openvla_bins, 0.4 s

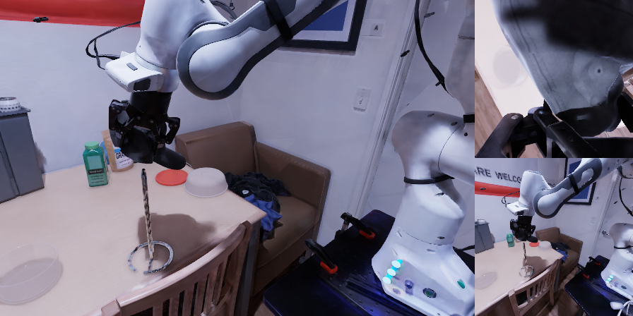R -225 -24 600, -40 73 56, 91 23 35, 66. Camera 652, 6 -91 -42

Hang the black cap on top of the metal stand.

126 131 126 128 128 128 78
